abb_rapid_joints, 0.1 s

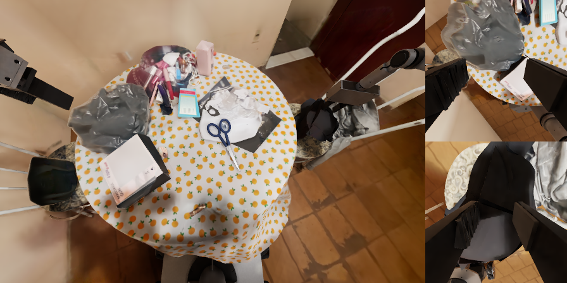R joints 32 28 -20 -38 109 60 13, 817 -581 -115, 14 -3 -99, -22 -98 0, 45. L joints -90 31 -1 -119 -121 111 -80, 568 333 246, 20 -4 -98, -17 -98 1, 72. Base. Head 0 66. Camera 372 1 472, 41 0 -91, 0 -100 0
T_ROB_R: MoveAbsJ [31.7,28.0,-19.9,-38.1,108.5,59.9,12.5], vmax, fine, tool0;
T_ROB_R: g_MoveTo 45.1;
T_ROB_L: MoveAbsJ [-90.0,30.6,-1.4,-118.7,-121.2,111.2,-79.7], vmax, fine, tool0;
T_ROB_L: g_MoveTo 71.8;
Set_base [0.0,0.0,0.0];
Set_head [0.0,66.0];

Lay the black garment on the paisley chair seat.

T_ROB_R: MoveAbsJ [36.6,28.0,-19.9,-42.7,106.7,64.2,15.9], vmax, fine, tool0;
T_ROB_R: g_MoveTo 44.7;
Set_head [0.0,65.9];
